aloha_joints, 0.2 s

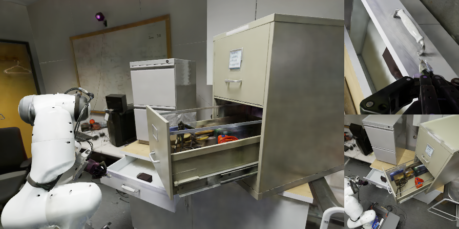R joints 45 22 15 -124 -57 107 57, 390 298 -24, 51 -61 -61, -40 46 -79, 1. Camera -159 -539 586, 81 53 -24, 54 -84 -5
[0.780, 0.391, 0.270, -2.168, -1.000, 1.862, 0.988, 0.01]

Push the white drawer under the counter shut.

[0.802, 0.464, 0.258, -2.213, -1.155, 1.917, 1.084, 0.00]
